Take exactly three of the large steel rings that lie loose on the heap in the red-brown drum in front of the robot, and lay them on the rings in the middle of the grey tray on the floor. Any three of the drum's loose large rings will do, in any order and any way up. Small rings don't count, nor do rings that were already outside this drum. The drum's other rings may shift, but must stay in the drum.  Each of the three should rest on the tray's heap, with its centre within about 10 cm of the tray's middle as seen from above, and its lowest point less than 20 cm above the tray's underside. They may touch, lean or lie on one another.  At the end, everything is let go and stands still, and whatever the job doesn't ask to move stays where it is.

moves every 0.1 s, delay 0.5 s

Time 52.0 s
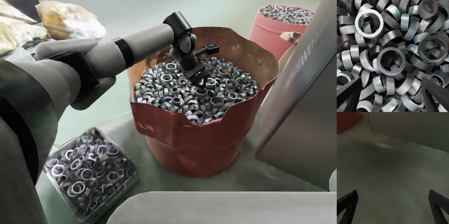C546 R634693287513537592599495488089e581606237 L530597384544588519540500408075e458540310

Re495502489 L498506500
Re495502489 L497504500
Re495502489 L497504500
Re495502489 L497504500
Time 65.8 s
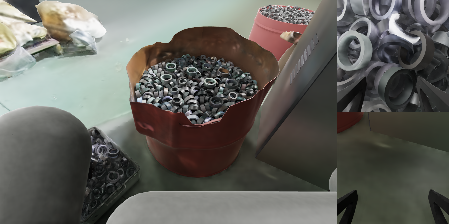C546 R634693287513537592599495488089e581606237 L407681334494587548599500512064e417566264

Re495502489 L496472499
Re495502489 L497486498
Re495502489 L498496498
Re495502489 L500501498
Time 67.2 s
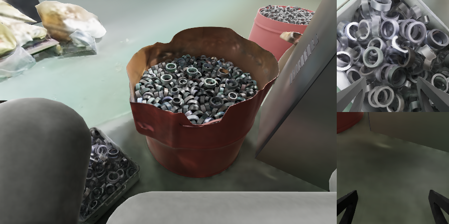C546 R634693287513537592599495488089e581606237 L405656335493587549599501512064e410546261

Re495502489
Re495502489
Re495502489
Re495502489
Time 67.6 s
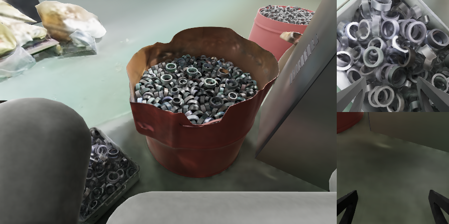C546 R634693287513537592599495488089e581606237 L405656335493587549599501512064e410546261

Re495502489
Re495502489
Re495502489
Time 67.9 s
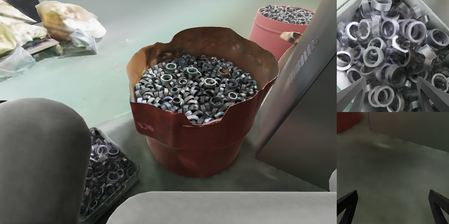C546 R634693287513537592599495488089e581606237 L405656335493587549599501512064e410546261

done
